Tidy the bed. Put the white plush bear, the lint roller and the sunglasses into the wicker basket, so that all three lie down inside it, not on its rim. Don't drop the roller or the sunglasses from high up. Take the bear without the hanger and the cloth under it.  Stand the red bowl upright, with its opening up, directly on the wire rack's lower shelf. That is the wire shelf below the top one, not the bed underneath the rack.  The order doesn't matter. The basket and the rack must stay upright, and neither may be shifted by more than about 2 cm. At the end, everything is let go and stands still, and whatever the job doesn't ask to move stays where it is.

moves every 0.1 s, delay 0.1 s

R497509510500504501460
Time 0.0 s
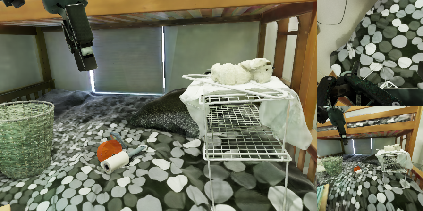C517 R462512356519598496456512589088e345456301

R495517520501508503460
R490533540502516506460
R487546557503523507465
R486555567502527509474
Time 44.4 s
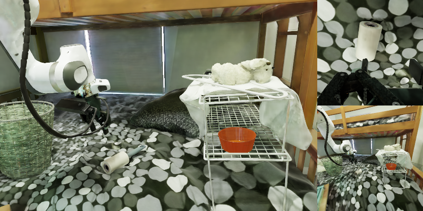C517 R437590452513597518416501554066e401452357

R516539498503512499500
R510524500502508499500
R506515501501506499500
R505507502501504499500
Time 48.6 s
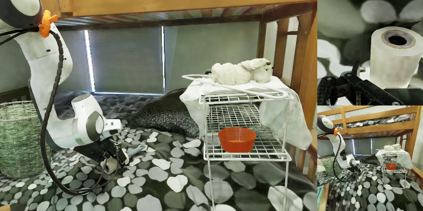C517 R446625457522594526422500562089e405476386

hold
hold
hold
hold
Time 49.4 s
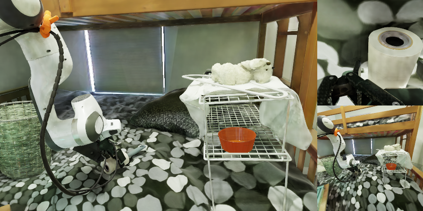C517 R446625457521594527422500563076e405476385

R501499499499500500460
R500499499499500500460
R500499499499500500460
R499485499499500500460
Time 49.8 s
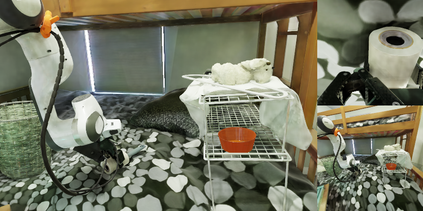C517 R446625457521594527422500562061e405475385

R499472499499500500460
R497444499
R495420498
R493403494
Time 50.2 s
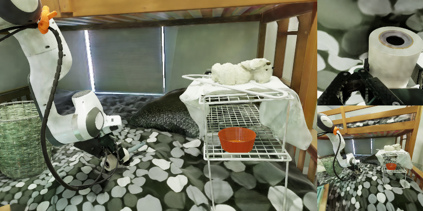C517 R447613460522594527422500562061e404468378

R490395489
R485394485498501502490
R480397483497501503490
R471402484494501505490
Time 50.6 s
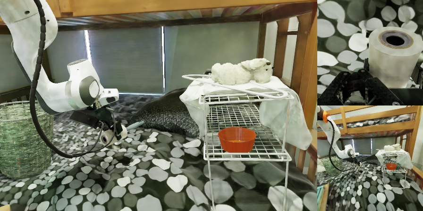C517 R445587461521594526422500563061e401455363

R464406485493502507490
R457410487490503509490
R454413490488503510490
R451416493487503510490
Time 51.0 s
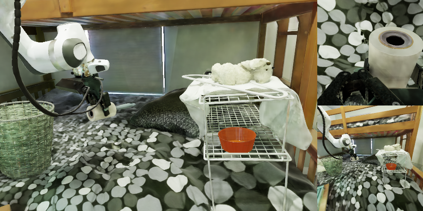C517 R432557458512598514423500564061e395446345

R450419497487504511490
R445424499487504511490
R442429501486505511490
R436437502485506511490
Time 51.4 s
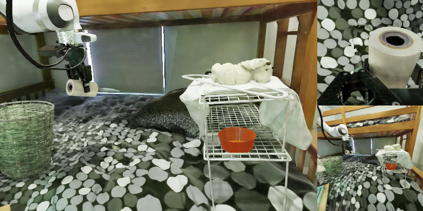C517 R417537456502600502424500565061e392444340

R431444504485507510490
R425456506485508510490
R421467509485508509490
R418480510486508508490
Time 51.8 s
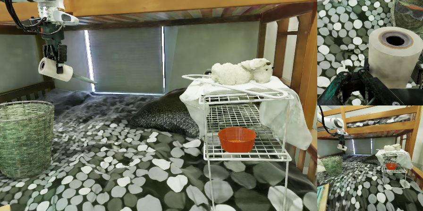C517 R393521455490599488425500566061e390445343

R416489510486508507490
R415496510487508507490
R414500509487508506490
R425501508488507505490
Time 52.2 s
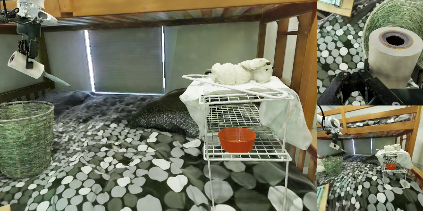C517 R366518455480595477427501568061e388448351

R436502508489507504490
R453501508491507502490
R466501508493507501490
R479500507495506500490
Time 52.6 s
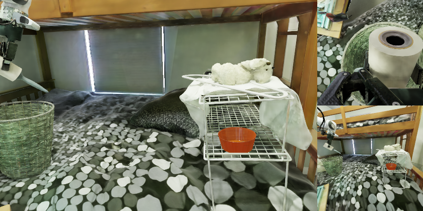C517 R347518456474592470428502569061e386451358

R486500506496506499490
R493500504496506498490
R497500503497506497490
R499500503497505497490
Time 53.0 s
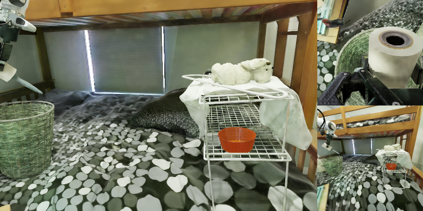C517 R344518456473591469428502569061e385452360

R500500503497505497490
R500501503497505497490
R500501503498505497490
R500502503498504498490
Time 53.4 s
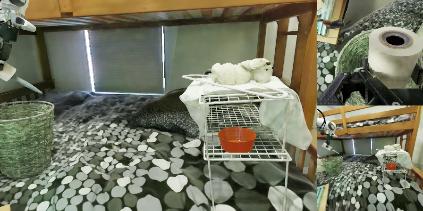C517 R344518456473591468429503571061e385452361

R501502502499503498490
R502501501
R503500501
R502499500
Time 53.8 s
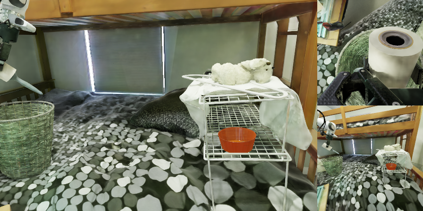C517 R343518457473591468432505573061e385453362

R502500500
hold
hold
hold
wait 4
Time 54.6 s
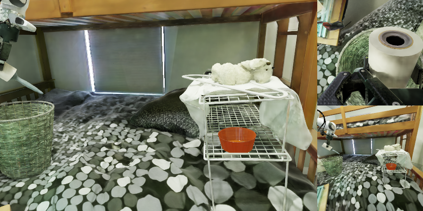C517 R344518457473591468432505573061e385453362

hold
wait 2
R500515495
R500529492501500501490
R499541490
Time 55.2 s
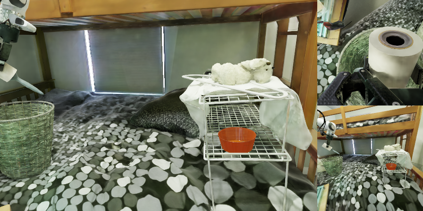C517 R344521457474591467432506573061e385453362

R499547489503501502490
R499548487504501502490
R498546486504501503490
R497544487504501503490
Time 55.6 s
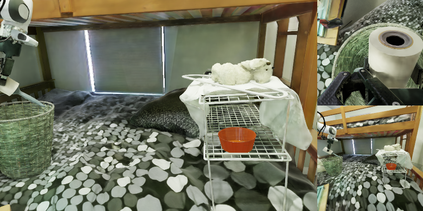C517 R344536455474591467432506573061e385452361

R496544489504501503490
R494543491504502504490
R492544493503502504490
R491545495503501504490
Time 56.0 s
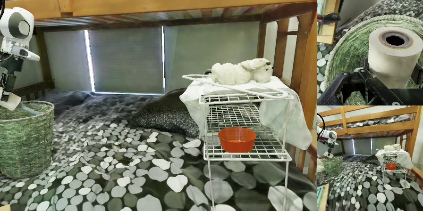C517 R344550452474591469432505573061e385452361

R490545497503501504490
R489547500502501504490
R489548501502501504490
R489547502502501504490
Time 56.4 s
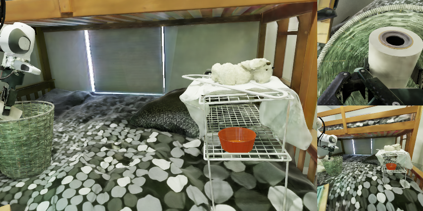C517 R343565451474591469432505573061e384454365

R489548503502501503490
R490547503502501503490
R490545504502501503490
R492533504502501503490
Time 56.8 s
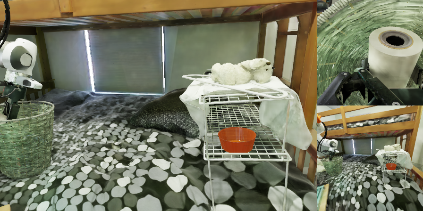C517 R341579451473591469432505573061e384458370

R493528504502501503490
R494523504502501503490
R494521504502501503490
R494519504502501503490
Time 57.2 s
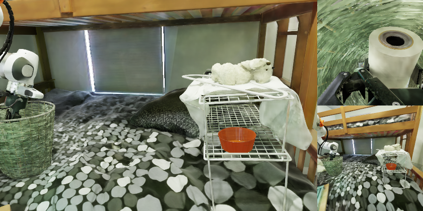C517 R341586451473591469432505573061e384460373

R495517504503501502490
R495514504503501502490
R495512504503501502490
R496511503502501502490
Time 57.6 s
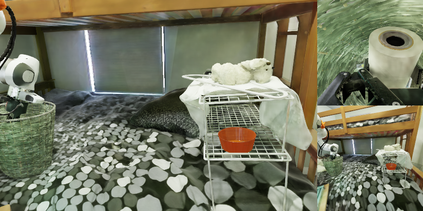C517 R340590451473591469432504573061e384462375

R496511503502501502490
R497511503502501502490
R497508503502501502490
R497505504503501502490
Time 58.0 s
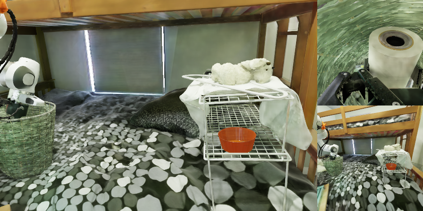C517 R340593451472591469432505573061e384463376

R497503504503501502490
R497502504503501502490
R497501503503501502490
R497501503503501502490
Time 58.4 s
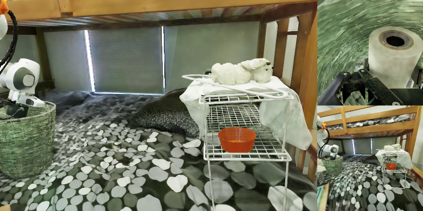C517 R340593451472591469432504573061e384463377

R497501502
R498500501
hold
hold
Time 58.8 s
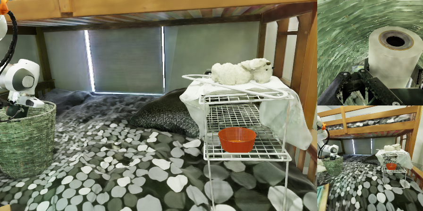C517 R339594452471591471432502574061e384463377

R500498499
R500498499
R500498499
R500498499
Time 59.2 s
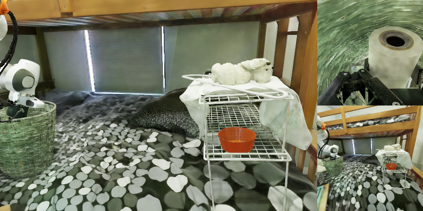C517 R339594452471591472433501574061e384463377

R500498498
R501498498
R501498498
R501498498499500500518
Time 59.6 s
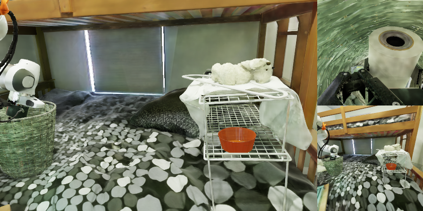C517 R339594452470591472433501574061e384463377

R500498499499500500518
R500498499499500500518
R500499499499499500511
hold
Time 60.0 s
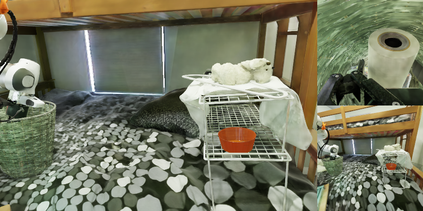C517 R339593452470591472433501574079e384463376

R500501498
R501501498
hold
hold
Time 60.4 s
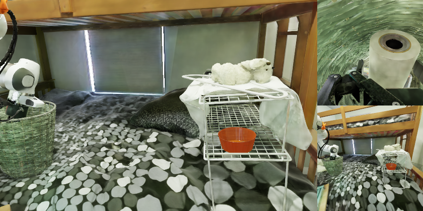C517 R339593451470591471432501574078e384463376

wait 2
R500501502
R500501502
R500501502
hold
R501487502
R502473502
R504446501
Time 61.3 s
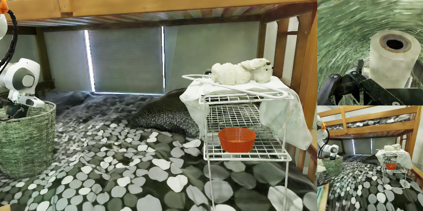C517 R339590452470591470432502573078e384461374

R506424500
R507408499
R508401498
R514403496501504497500
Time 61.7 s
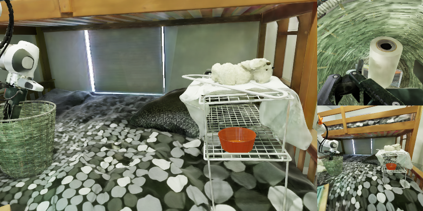C517 R341568453470591470430501572078e385456367

R519408495501505496500
R540426493504507492500
R559443492506510488500
R578462491507512484500
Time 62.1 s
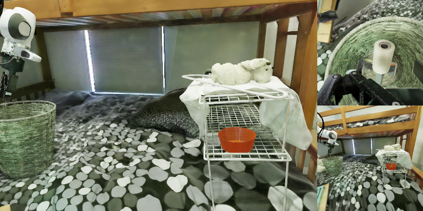C517 R350543452473593474433501574078e386449355

R588473488508514482500
R591480485509514482500
R590483483509514481500
R589484484510513482500
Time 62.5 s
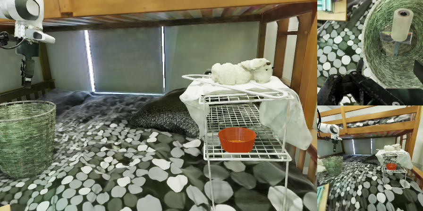C517 R381533450489598484444507583078e388445343

R588484487511513482500
R588485489512512484500
R588486490512512484500
R589487490511511486500
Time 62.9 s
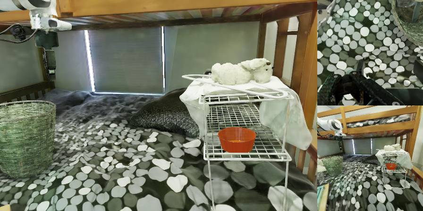C517 R405528447501600492453508588078e389443335

R589488491510509486500
R588488492509508488500
R588489493509506488500
R589489494508505489500
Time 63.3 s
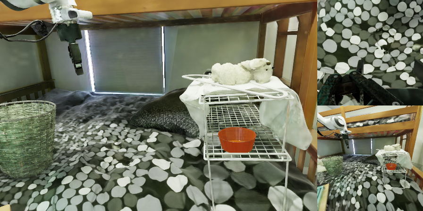C517 R433524443513599498464507593078e390443330

R589489494508505489500
R589488495508504489500
R590487498507504489500
R591486500507504489500
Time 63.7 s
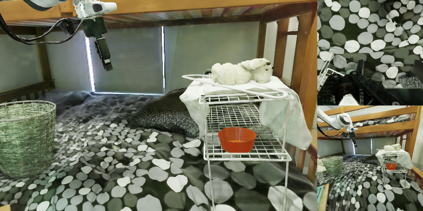C517 R463520438524597503471504596078e393443330

R592487503507504490500
R594488505506504490500
R596489505506504489500
R597488506506504489500
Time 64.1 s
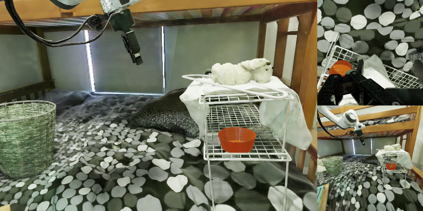C517 R486516435531595506477501597078e397444333

R597488506506504489500
R598488506505504489500
R598487506505504488500
R599487507505504488500
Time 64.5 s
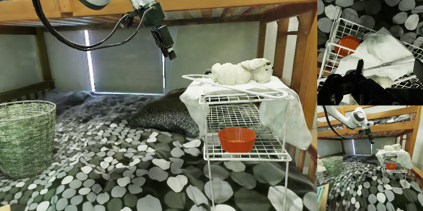C517 R517512432541591509484498599078e406447341

R600487507505503488500
R590489508505503489500
R579490510505502491500
R561493513505501493500
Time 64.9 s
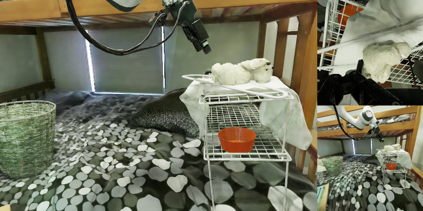C517 R539509429549587509488496599078e414451347

R548493515504500494500
R534495516504499495500
R525496516503499496500
R516497515503498497500
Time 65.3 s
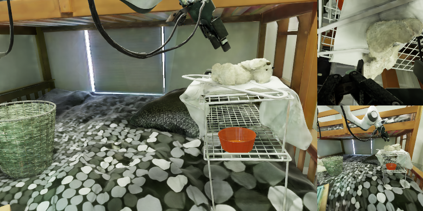C517 R550508430552585509490495599078e420455351

R511498514503498498500
R508498513503498498500
R506499511503498498500
R505499511502498498500
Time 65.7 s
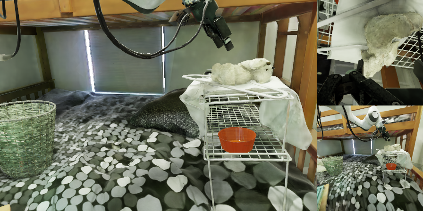C517 R551507431553585509490495599078e421456352

R505500511502498498500
R504500509
R503500507
R502500504
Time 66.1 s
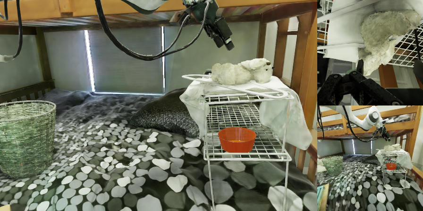C517 R552507433554584512489493599078e422457353

R500499502
hold
hold
hold
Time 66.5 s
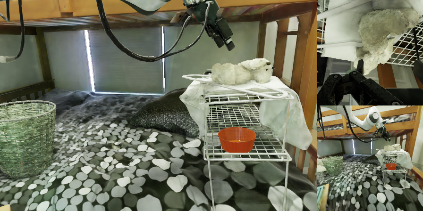C517 R553507433554583512488493599078e422457353

hold
hold
hold
hold
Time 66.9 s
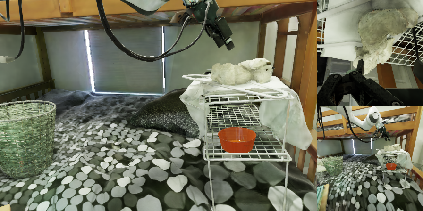C517 R553507433554583512488493599080e423458353

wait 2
R506514497500499501510
R512527494500499501510
R518538493500498501508
R518535493
R517533496
